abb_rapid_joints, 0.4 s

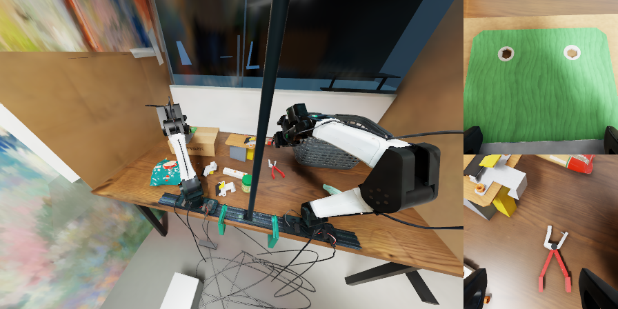R joints 26 68 62 -41 3 6, 304 -106 243, 63 24 -74, 35 -94 -1, 70. L joints 38 126 102 -29 21 25, 480 551 131, 66 8 -74, 10 -100 -2, 91. Camera -296 9 621, 76 17 -63, 22 -98 0
T_ROB_R: MoveAbsJ [26.1,68.3,61.5,-40.6,2.9,5.7], vmax, fine, tool0;
T_ROB_R: g_MoveTo 70.1;
T_ROB_L: MoveAbsJ [38.0,126.1,102.1,-28.9,20.9,24.7], vmax, fine, tool0;
T_ROB_L: g_MoveTo 91.2;

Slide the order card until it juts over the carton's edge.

T_ROB_R: g_MoveTo 69.5;
T_ROB_L: MoveAbsJ [38.7,124.4,98.6,-28.9,19.9,24.1], vmax, fine, tool0;
T_ROB_L: g_MoveTo 91.8;
